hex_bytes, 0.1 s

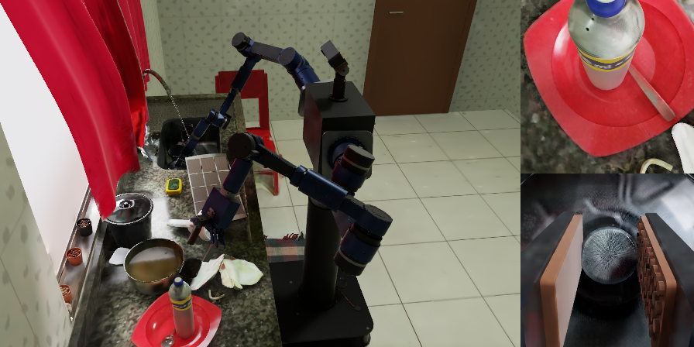R -416 1266 1955, -55 83 2, 3 0 100, 21. L -170 878 905, -46 82 -34, -59 1 81, 74. Base. Camera 1360, 0 56 83, 100 0 0

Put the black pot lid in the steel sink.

7847FD8C3800800800E64800800800800800800018800800800
